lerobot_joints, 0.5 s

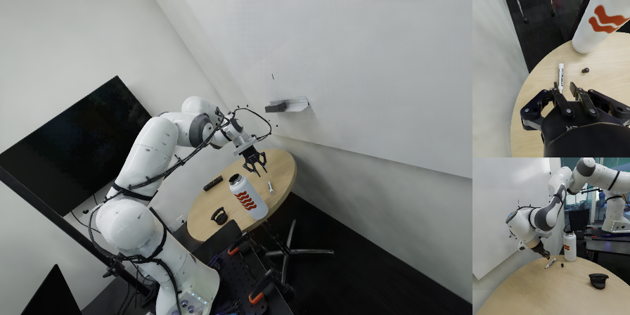R joints 24 65 34 -73 -42 103 -5, 462 432 89, -11 -39 -91, -95 32 -2, 36. Camera 251 -608 654, 13 92 -36, 78 -32 -54
{"j1.pos": 24.2, "j2.pos": 64.8, "j3.pos": 33.7, "j4.pos": -73.1, "j5.pos": -42.0, "j6.pos": 103.4, "j7.pos": -5.2, "grip.pos": 41}

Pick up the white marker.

{"j1.pos": 26.6, "j2.pos": 69.5, "j3.pos": 32.8, "j4.pos": -67.1, "j5.pos": -41.2, "j6.pos": 100.4, "j7.pos": -5.3, "grip.pos": 42}
